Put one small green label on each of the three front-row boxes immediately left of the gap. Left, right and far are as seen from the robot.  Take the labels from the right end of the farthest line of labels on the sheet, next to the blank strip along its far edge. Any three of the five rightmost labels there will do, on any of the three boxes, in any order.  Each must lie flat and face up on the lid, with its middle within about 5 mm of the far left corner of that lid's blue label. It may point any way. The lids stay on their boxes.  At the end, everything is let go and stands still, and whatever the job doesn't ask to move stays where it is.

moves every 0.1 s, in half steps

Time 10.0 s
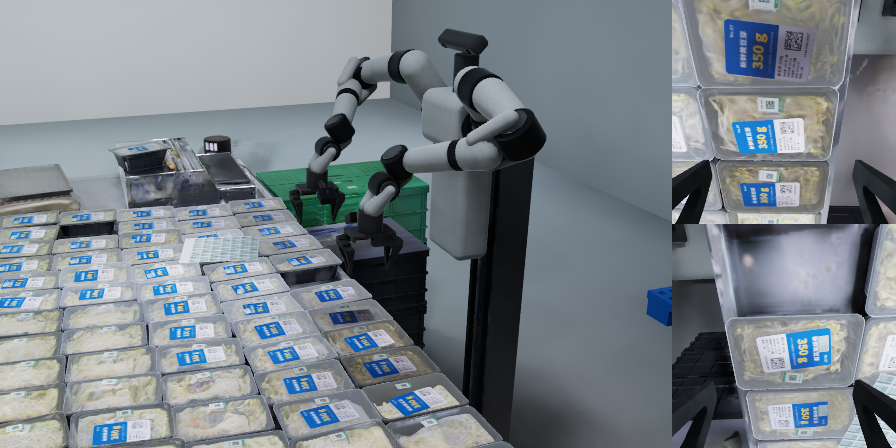C520 R488676726499600500405499468089e520589796 L519675641497600499594503534089e591587608

L515472465
L530446434
L539428406
L542428409
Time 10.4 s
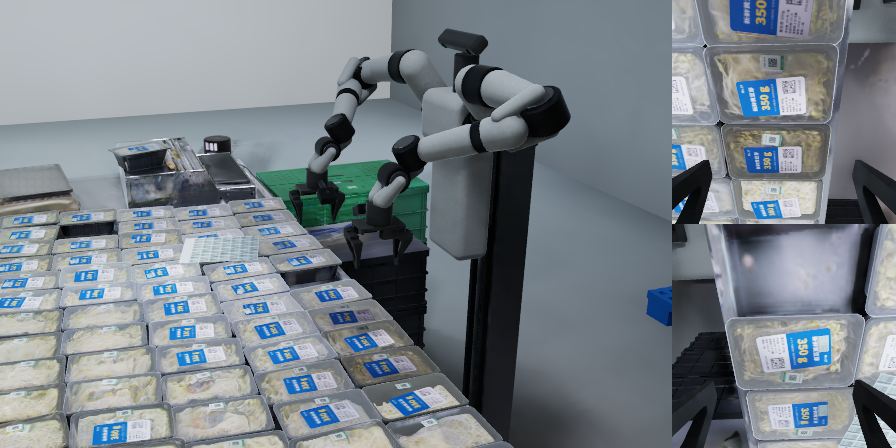C520 R488676726499600500405499468089e520589796 L524665628497600500594503533089e602576611

L542432413
L541430411
L542430409
L541430411
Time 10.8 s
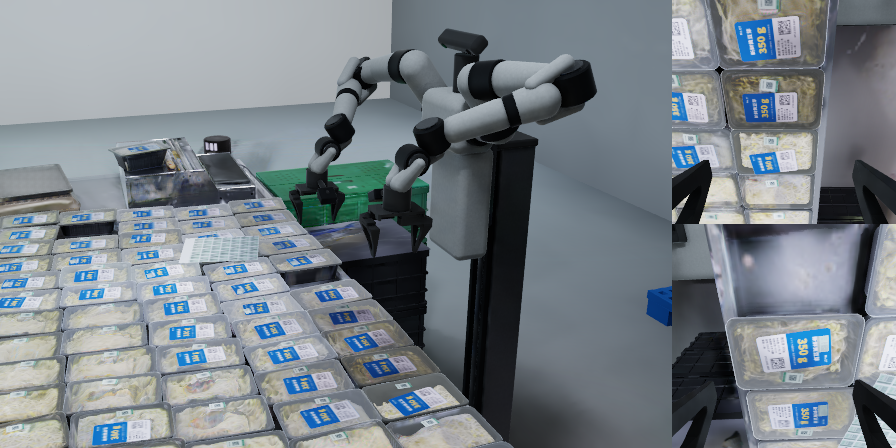C520 R488676726499600500405499468089e520589796 L532650610497600499594503533089e616565619

L539432412
L537432416
L539432416
L539432416e522498516
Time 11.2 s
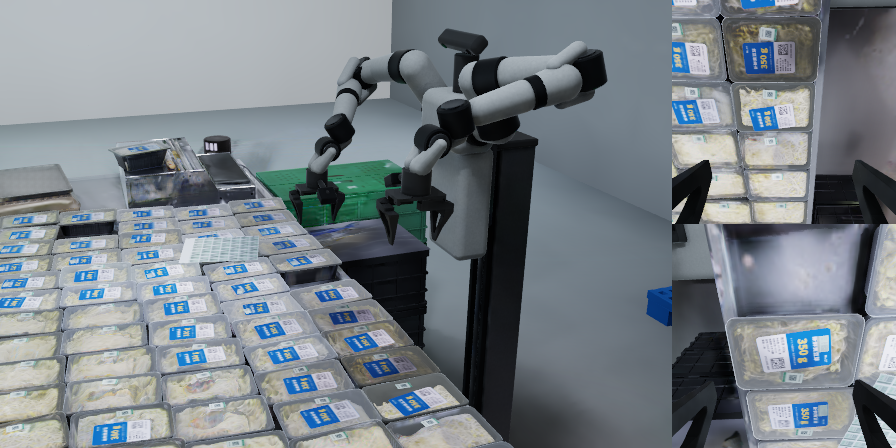C520 R488676726499600500405499468089e520589796 L540636591498600499594502534089e622560625

L537432418e514500509
L527426420
L507456462
L505496493
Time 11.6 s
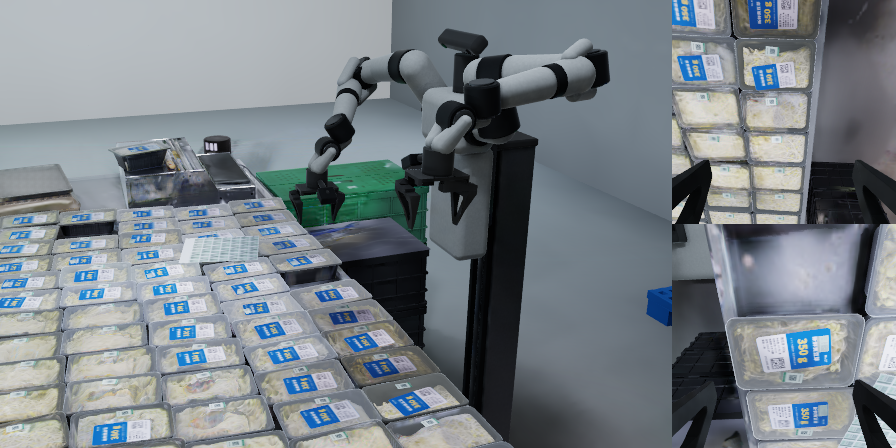C520 R488676726499600500405499468089e520589796 L546624577496600497593504536089e624560626

L497510514
L498508512
L496508511
L496508511
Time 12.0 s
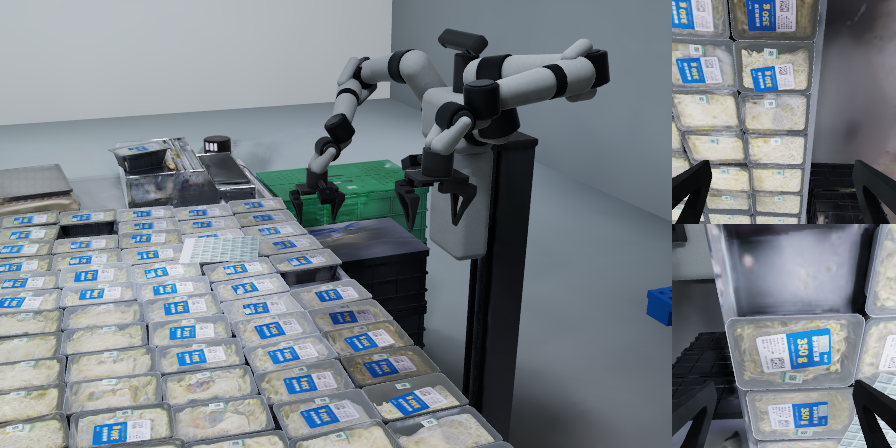C520 R488676726499600500405499468089e520589796 L545624577497600498594504535089e624560626

L497506509
L499502504
hold
hold
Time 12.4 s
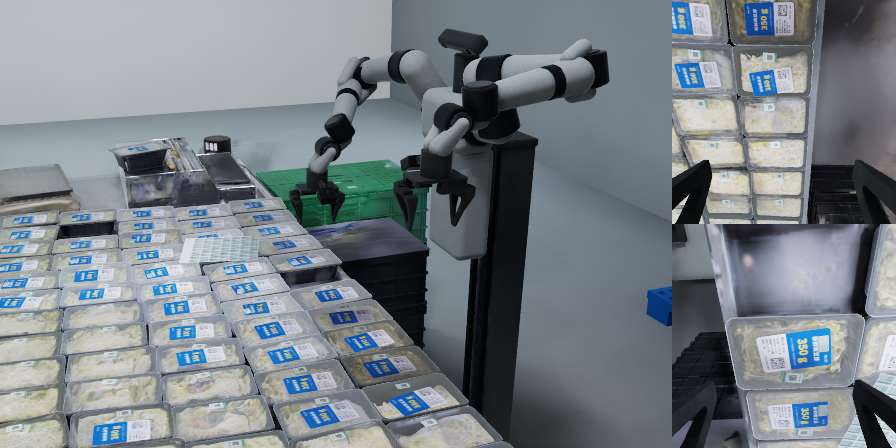C520 R488676726499600500405499468089e519589795 L545625578497600499594503534089e623560626

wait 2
R492500497499500502500e498502499
R473500486493504506500e491510495
R446502472488508510500e483522489
R413502458483512517500e474534484
R394500446478516520500e470546478
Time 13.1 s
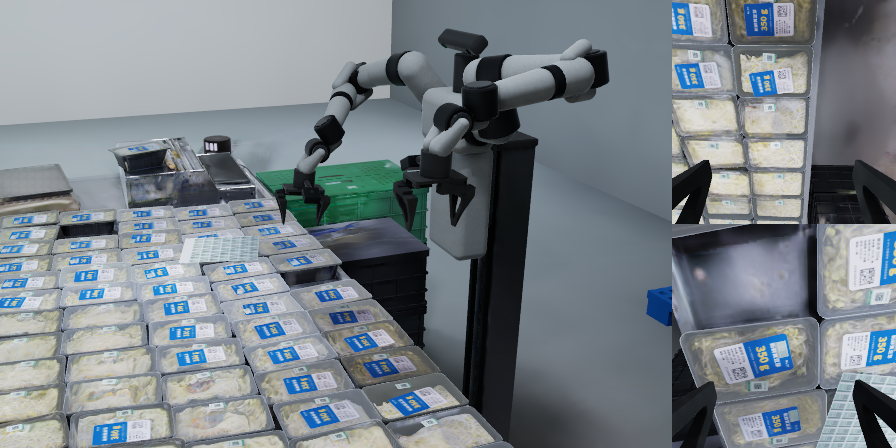C520 R474675720488599491404486475089e516594793 L545625578497600499594503534089e623560626

R380494437471520521500e468556476
R365488438466528524500e470566472
R358484446463536525500e471574468
R353482459459542524500e476580466
